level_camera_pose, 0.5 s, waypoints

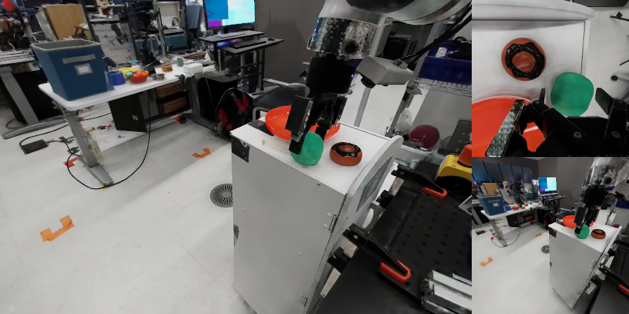R 137 248 383, -16 98 -14, -73 -21 -65, 81. Camera 277, 0 57 82, 100 1 0
R534562346484598486427479435081

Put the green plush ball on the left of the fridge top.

R535559346484598486427479435080
